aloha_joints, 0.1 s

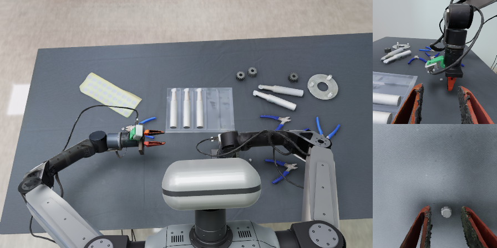R joints 13 153 -64 -30 -90 91, 338 -109 21, 1 1 -100, -3 -100 -1, 27. L joints -10 130 -85 -89 46 122, 399 128 179, -2 -100 -1, -100 2 0, 31. Camera 28 43 1165, 39 -1 -92, -7 -100 -2
[-0.170, 2.263, -1.490, -1.551, 0.808, 2.130, 0.38, 0.228, 2.676, -1.113, -0.526, -1.562, 1.596, 0.33]

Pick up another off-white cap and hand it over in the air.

[-0.170, 2.263, -1.490, -1.551, 0.808, 2.130, 0.38, 0.208, 2.679, -1.130, -0.540, -1.556, 1.586, 0.32]
